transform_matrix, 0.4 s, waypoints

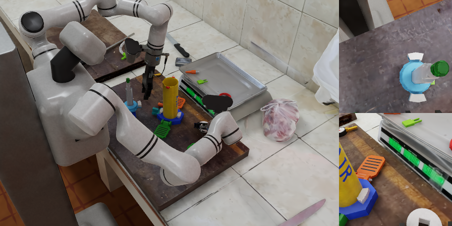R 429 -149 72, 34 65 -69, 82 -55 -12, 61. L 298 65 150, -19 8 -98, 39 92 0, 38. Camera -221 -833 1010, 42 60 -68, 82 -58 0
right matrix: 0.455 0.825 0.335 0.429 0.526 -0.553 0.646 -0.149 0.718 -0.118 -0.686 0.072; gripper: 0.061
left matrix: -0.903 0.385 -0.189 0.298 0.377 0.923 0.078 0.065 0.204 -0.001 -0.979 0.150; gripper: 0.038

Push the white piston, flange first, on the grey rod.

right matrix: 0.454 0.826 0.333 0.436 0.527 -0.551 0.647 -0.135 0.718 -0.119 -0.686 0.058; gripper: 0.062
left matrix: -0.904 0.384 -0.189 0.298 0.376 0.923 0.077 0.065 0.205 -0.001 -0.979 0.150; gripper: 0.037
